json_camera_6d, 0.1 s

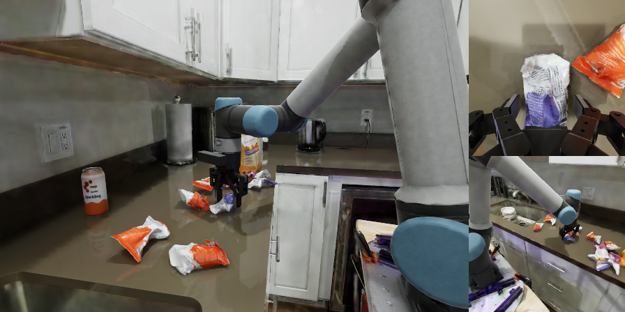R -20 135 758, -1 98 22, -73 -16 66, 68. Camera 321, 1 -98 -21
{"arm": {"position": [-0.020, 0.135, 0.758], "rotation": [-0.680, 0.152, -0.717, -0.733, -0.157, 0.662], "gripper": 0.068}}

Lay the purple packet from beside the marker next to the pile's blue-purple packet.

{"arm": {"position": [-0.019, 0.137, 0.757], "rotation": [-0.681, 0.152, -0.716, -0.732, -0.153, 0.663], "gripper": 0.068}}
